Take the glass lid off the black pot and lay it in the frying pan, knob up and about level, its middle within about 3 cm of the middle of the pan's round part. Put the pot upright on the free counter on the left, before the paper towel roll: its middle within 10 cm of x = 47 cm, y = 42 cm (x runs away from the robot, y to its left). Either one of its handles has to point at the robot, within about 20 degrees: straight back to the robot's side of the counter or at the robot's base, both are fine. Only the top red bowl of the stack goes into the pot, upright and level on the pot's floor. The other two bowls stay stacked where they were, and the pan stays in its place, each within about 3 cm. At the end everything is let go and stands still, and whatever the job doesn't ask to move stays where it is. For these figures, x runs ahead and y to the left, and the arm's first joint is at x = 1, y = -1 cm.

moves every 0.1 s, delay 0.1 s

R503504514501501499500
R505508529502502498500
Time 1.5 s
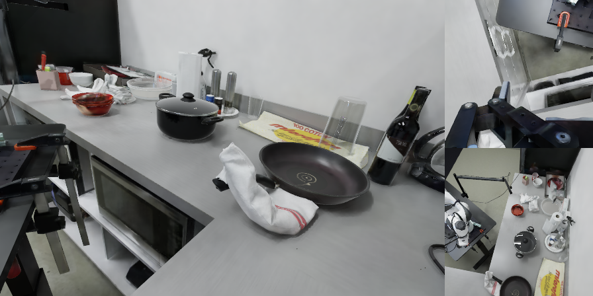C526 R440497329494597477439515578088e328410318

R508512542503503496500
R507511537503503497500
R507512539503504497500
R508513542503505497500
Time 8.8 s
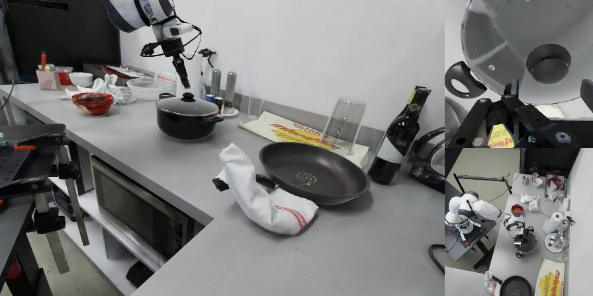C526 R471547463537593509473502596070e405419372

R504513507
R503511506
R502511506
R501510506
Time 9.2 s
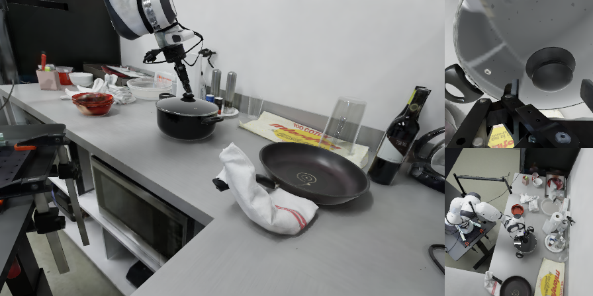C526 R472551464537592509473501596070e407422374

R501510506
R501510505
R501508505
R501505504
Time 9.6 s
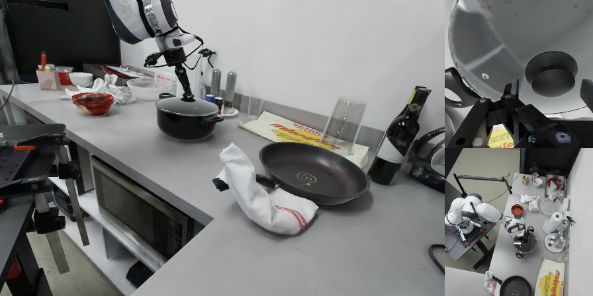C526 R473554464537592509473501596070e408423376

R500502504
R500501504
R499500504
R499500504
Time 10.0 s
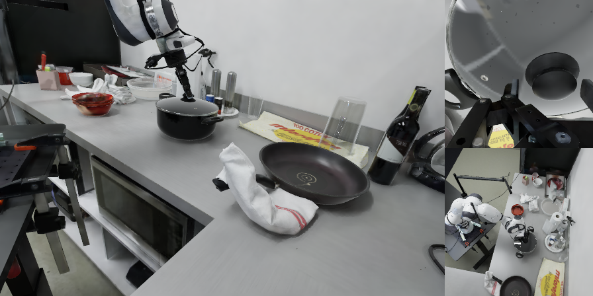C526 R473554464537592509473501596070e409424376

R499500503
R499501502501500500460
R499501500501500500460
R499500500500500500460
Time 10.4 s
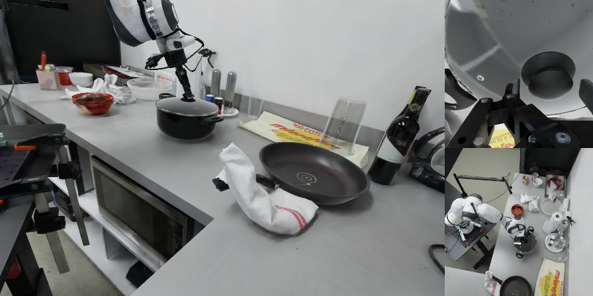C526 R473555465537592511473499596057e409424376

R500500499500500500460
R500499499500500500460
R499499499500500500460
R499499499500500500460
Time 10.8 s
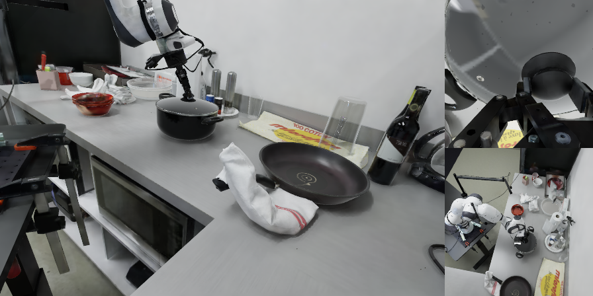C526 R473555465537592511473499596047e409424376

R499499499500500500460
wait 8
R499492499
R499484499
R501468498
R503452497
R515449489
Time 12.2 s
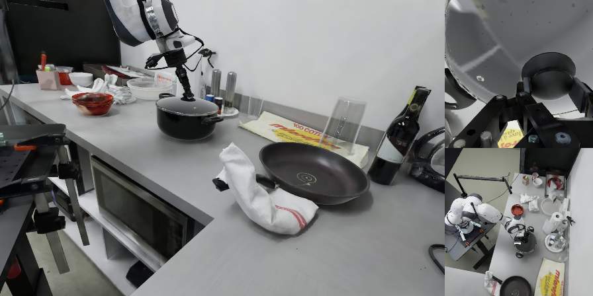C526 R473553465537592512473499596047e408424375

R525453479
R532462471
R536476467
R537485467
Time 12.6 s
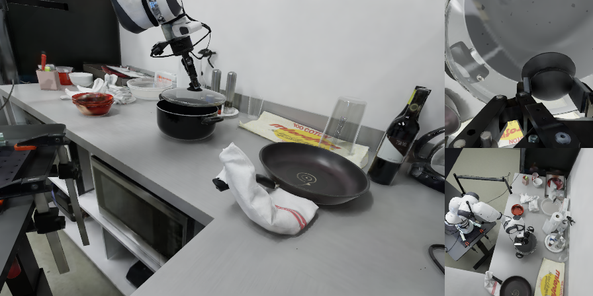C526 R482542460538592512474498597047e408419370

R536490470
R525491481
R526491483
R529492484
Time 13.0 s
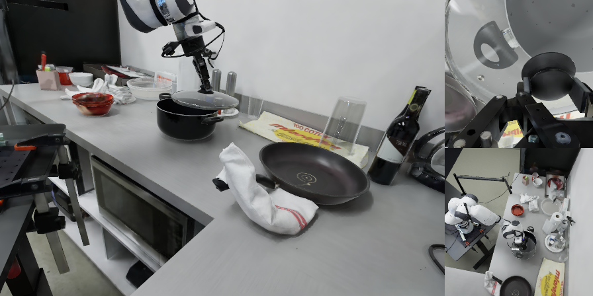C526 R491542451538592510475500597047e410419366

R535493481
R530494486
R533495485
R536496486
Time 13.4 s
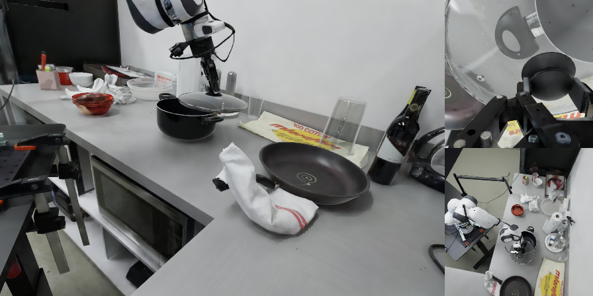C526 R499542443538592509475501597047e412419363

R542496484
R536495490
R539496489
R540496489
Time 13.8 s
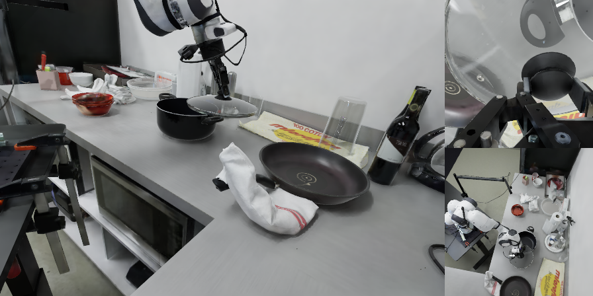C526 R507542436537592509475501597047e416420361

R544496486
R537495491
R539496490
R541496489
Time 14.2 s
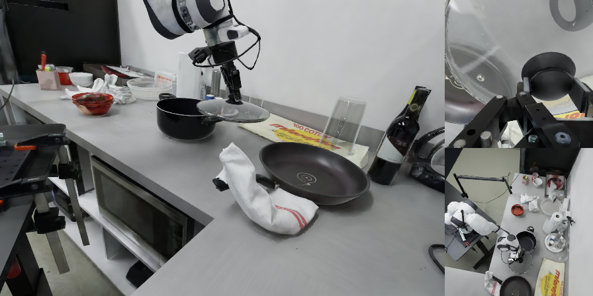C526 R516543429538592508475501597047e419422359

R545496487502498501490
R537495492502498500490
R539496490
R540496489502498501490
